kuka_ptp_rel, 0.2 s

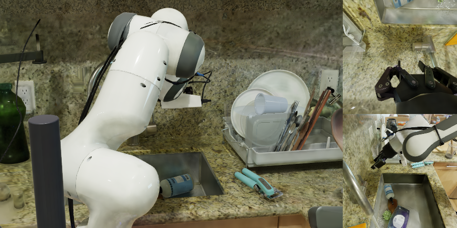R joints 12 36 30 -96 15 174 -40, 666 512 185, 42 61 -67, -82 57 0, 66. Camera -411 -638 628, 65 70 -29, 73 -69 0

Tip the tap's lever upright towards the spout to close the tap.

PTP_REL {A1 -0.46, A2 -0.21, A3 0.55, A4 -0.53, A5 0.27, A6 0.45, A7 -0.39}
GRIP(89.0)
